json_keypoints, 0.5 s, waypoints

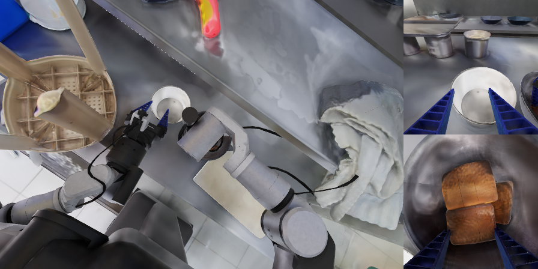R 373 122 48, 21 -3 -98, -68 -72 -13, 70. L 363 282 121, 96 14 -26, 14 -99 0, 58. Camera 213 147 760, 24 -5 -97, 56 -81 18
{"right": {"points": [347.9, 125.5, 165.8, 403.4, 154.7, 54.1, 342.2, 90.0, 42.9]}, "left": {"points": [248.1, 265.3, 152.0, 368.4, 243.5, 121.2, 357.2, 320.4, 121.1]}}

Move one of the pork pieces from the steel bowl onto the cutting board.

{"right": {"points": [326.8, 124.8, 208.7, 393.5, 151.0, 102.9, 339.5, 83.6, 88.4]}, "left": {"points": [248.0, 265.2, 152.2, 368.4, 242.9, 121.4, 357.0, 321.0, 121.2]}}
